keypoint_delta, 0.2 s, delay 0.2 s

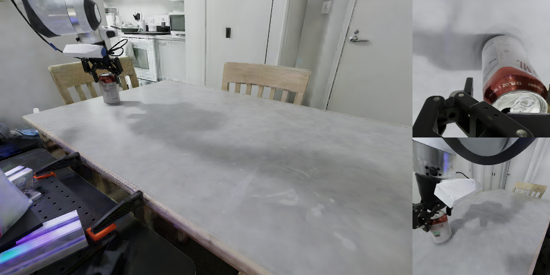R -405 220 900, 2 97 24, -99 -2 13, 88. Camera 308, 0 47 88, 100 0 0

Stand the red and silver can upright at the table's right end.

R498505505504497501505500505
